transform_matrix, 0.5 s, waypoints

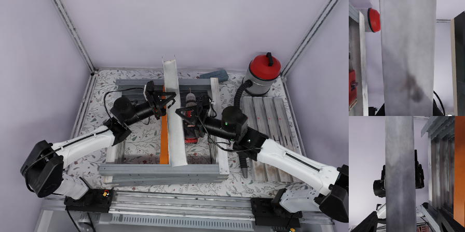R 242 14 334, 34 93 -16, 2 -18 -98, 82. L 321 46 337, 44 -89 12, -2 13 99, 33. Camera -99 15 955, 49 3 -87, 5 -100 -1
right matrix: 0.940 0.023 0.341 0.242 -0.332 -0.177 0.927 0.014 0.082 -0.984 -0.159 0.334; gripper: 0.082
left matrix: 0.900 -0.025 0.436 0.321 0.436 0.125 -0.891 0.046 -0.032 0.992 0.123 0.337; gripper: 0.033

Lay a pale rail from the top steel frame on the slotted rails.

right matrix: 0.940 0.024 0.341 0.242 -0.332 -0.176 0.927 0.014 0.082 -0.984 -0.157 0.334; gripper: 0.071
left matrix: 0.933 -0.015 0.358 0.289 0.357 0.127 -0.925 0.017 -0.032 0.992 0.123 0.335; gripper: 0.009
